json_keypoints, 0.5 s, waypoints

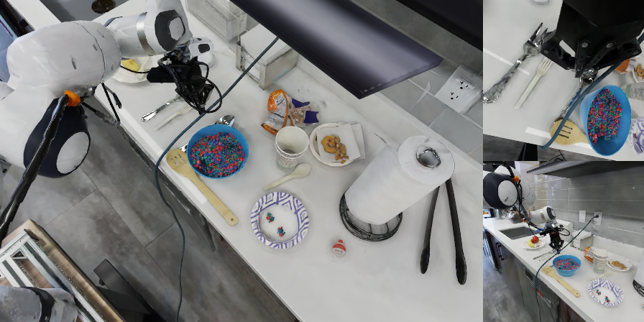R 663 107 56, -15 -44 -88, 34 -86 38, 2. Camera 302 -369 876, 34 30 -89, 66 -75 0
{"arm": {"points": [680.9, 160.3, 162.0, 658.9, 116.7, 51.9, 666.3, 97.7, 60.1]}}

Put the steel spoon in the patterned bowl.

{"arm": {"points": [712.3, 156.3, 148.5, 688.1, 90.9, 50.1, 703.8, 76.8, 58.3]}}
